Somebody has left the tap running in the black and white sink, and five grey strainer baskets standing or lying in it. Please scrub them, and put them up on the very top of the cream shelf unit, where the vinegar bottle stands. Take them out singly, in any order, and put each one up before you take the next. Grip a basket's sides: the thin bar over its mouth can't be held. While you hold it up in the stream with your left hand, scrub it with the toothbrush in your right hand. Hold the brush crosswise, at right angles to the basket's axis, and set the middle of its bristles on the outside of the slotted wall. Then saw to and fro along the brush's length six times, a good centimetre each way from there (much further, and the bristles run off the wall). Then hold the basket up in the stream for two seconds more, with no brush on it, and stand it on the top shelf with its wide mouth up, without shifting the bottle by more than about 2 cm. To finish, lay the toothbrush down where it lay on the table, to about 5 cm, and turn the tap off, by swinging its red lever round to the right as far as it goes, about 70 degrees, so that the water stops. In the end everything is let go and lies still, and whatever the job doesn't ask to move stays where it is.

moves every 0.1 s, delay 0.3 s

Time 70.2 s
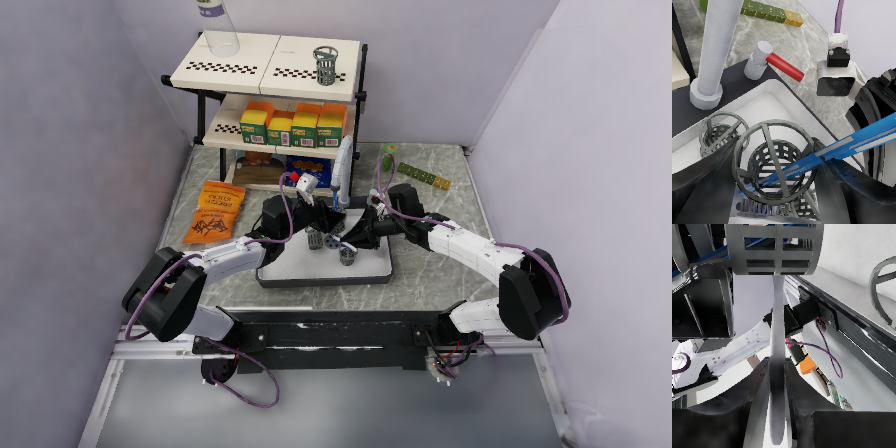C560 R509670337412546510541586469013 L507669362577515562561455435056

R504501489
R497510499498499499490
R493513506496499498490
R489515511495499498490
R486513515495499498490
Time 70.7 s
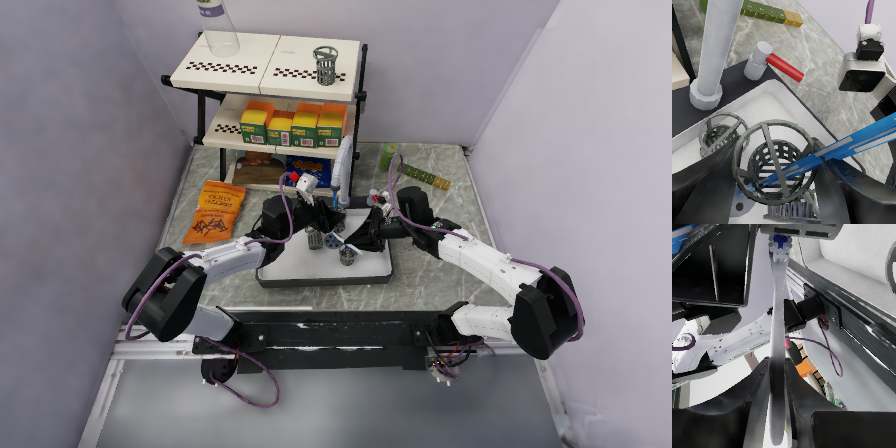C560 R511665334410542513538589475013 L507669362577515562561455435056

R489506512
R492501507
R498496496502499502490
R502493490503499503490
R506491485504499503490
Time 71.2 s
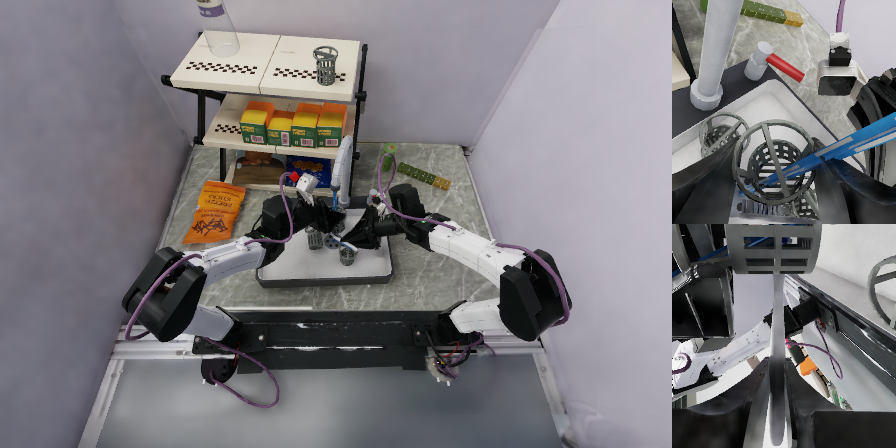C560 R509670338412546510541586469013 L507669362577515562561456435056

R509491480505499504490
R507495483503499503490
R503502488
R496508499498498500490
R492512506496498499490
